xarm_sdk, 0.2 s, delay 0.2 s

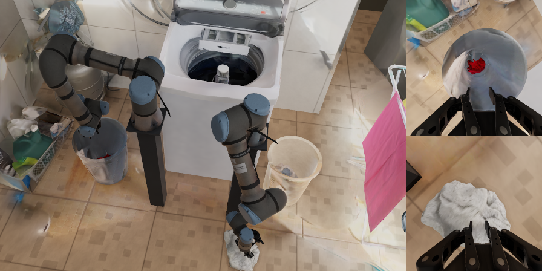R -274 -335 59, 6 -6 -100, -66 -75 0, 35. L 142 649 452, 2 -6 -100, 77 -63 5, 50. Camera -1080 -152 2264, 59 7 -80, 15 -99 3
right.set_servo_cartesian([-274.0, -334.8, 59.4, 179.8, -5.0, -41.6])
right.set_gripper_position(342)
left.set_servo_cartesian([141.7, 648.5, 451.6, 177.0, 1.9, 50.7])
left.set_gripper_position(488)

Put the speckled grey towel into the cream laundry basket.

right.set_servo_cartesian([-273.5, -336.9, 55.3, 179.9, -4.9, -41.7])
right.set_gripper_position(340)
left.set_servo_cartesian([141.7, 648.5, 451.5, 177.0, 1.9, 50.7])
left.set_gripper_position(482)
